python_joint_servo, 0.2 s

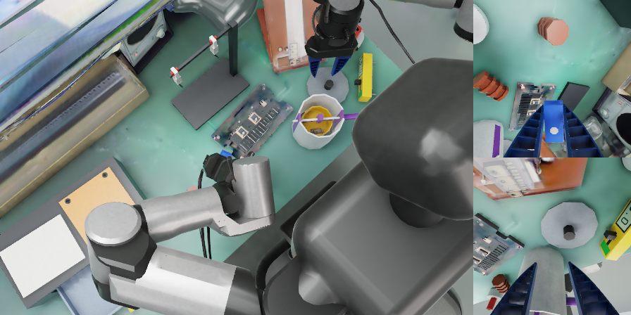R joints -40 -61 44 -90 -86 83 -27, 296 -250 111, -22 22 -95, -58 -81 -6, 43. L joints -82 53 -104 -141 -147 -78 34, 285 117 163, 43 -3 -90, 81 45 37, 24. Camera 124 212 1202, 14 -13 -98, -67 -74 0
right.servo_j([-0.696, -1.062, 0.773, -1.567, -1.496, 1.442, -0.470])
right.gripper.move(0.043)
left.servo_j([-1.436, 0.934, -1.807, -2.465, -2.571, -1.370, 0.596])
left.gripper.move(0.024)

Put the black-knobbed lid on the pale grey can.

right.servo_j([-0.674, -1.022, 0.801, -1.439, -1.474, 1.415, -0.543])
right.gripper.move(0.044)
left.gripper.move(0.000)
